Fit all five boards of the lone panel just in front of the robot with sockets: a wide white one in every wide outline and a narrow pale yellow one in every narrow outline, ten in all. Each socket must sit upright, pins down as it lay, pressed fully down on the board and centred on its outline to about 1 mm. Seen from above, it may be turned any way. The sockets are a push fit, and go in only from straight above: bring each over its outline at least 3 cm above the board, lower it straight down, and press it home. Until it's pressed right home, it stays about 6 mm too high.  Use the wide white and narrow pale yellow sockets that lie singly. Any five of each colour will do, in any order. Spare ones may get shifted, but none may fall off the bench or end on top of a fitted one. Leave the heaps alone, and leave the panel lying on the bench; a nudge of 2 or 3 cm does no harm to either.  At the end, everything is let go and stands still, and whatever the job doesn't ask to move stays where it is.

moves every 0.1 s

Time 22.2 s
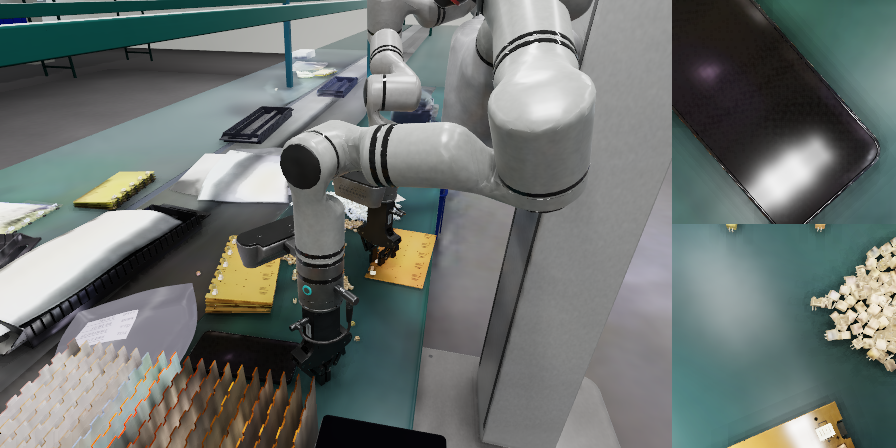C529 R520619428500600500424500565014e522512475 L494620356500600500577500564004e539528331

R502500499
R502500499
R502500499
R502500499
R502500499
R502500499
R502500499
hold
R502495499 L500494500
R502490499 L500489500
R494484513501502501500 L501481507500503501496
R491481526501503502500 L505477515500506500496
R487485546501506502500 L510481529500510500496
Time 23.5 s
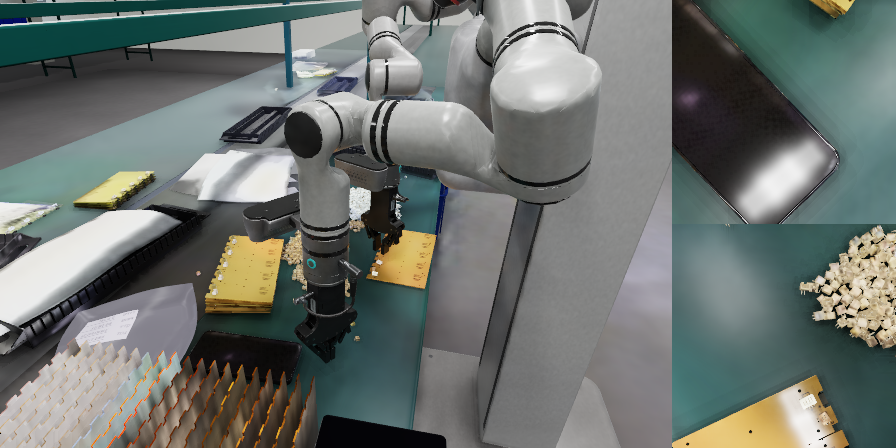C529 R522613434501600500426501567015e520508482 L496613362500600500580499560004e537526330

R485489560501508501500 L513487539499513501496
R483494568501510501500 L516493547500515500496
R483497568500510501500 L515496548500516500496
R484499570500510501500e511506572 L514498549500516501496
R485499570500511502500e520511572 L514500549501516501496
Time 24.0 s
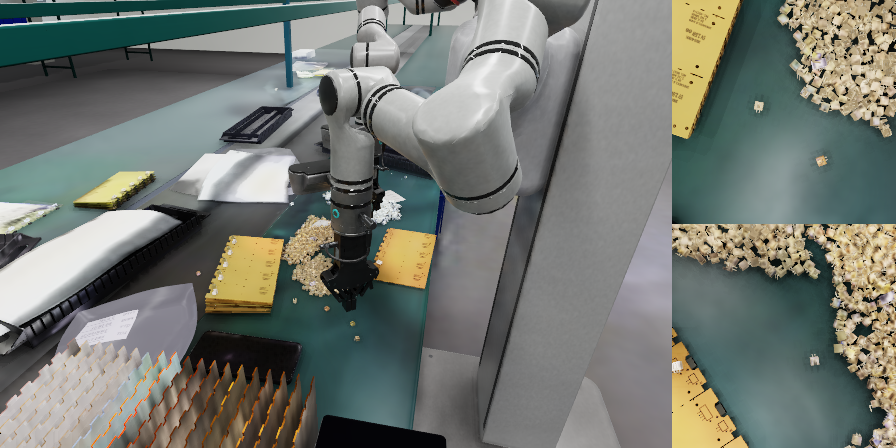C529 R516610466501600499437501578015e520504513 L505610385500600499593500536004e527532339

R488502572501511501500 L514500550501516500496
R487501571502510500500 L515499551501516500496
R487501571501511501500 L515499552501516501496
R488501572501511501500e538503549 L516500551501516501496
R490501574502511500500e539505542 L516500552501516500496
